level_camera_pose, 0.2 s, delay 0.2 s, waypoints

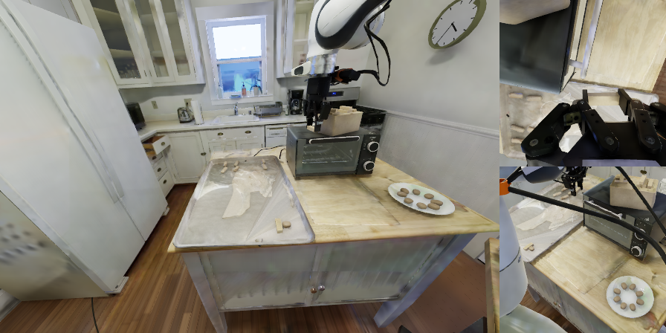R 229 155 581, 0 100 -1, 21 -1 -98, 47. Camera 428, -3 47 88, 100 7 0
R557539395500600499521499402047

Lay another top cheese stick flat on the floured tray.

R546551387500600500520500402008
